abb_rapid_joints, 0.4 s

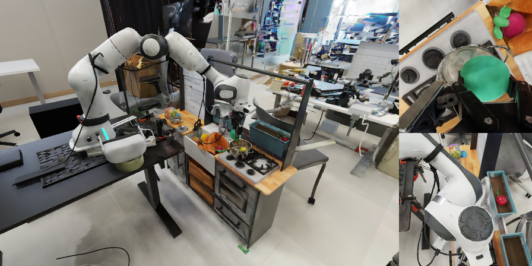R joints -19 58 -15 -77 18 132 -9, 632 -362 266, 0 1 -100, 50 86 1, 57. Camera -124 -1055 890, 50 69 -52, 81 -59 0
MoveAbsJ [-18.7,58.1,-15.3,-76.8,18.1,132.4,-8.7], vmax, fine, tool0;
g_MoveTo 57.1;

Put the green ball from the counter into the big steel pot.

MoveAbsJ [-20.2,61.8,-15.4,-70.4,17.5,129.9,-9.0], vmax, fine, tool0;
g_MoveTo 17.3;
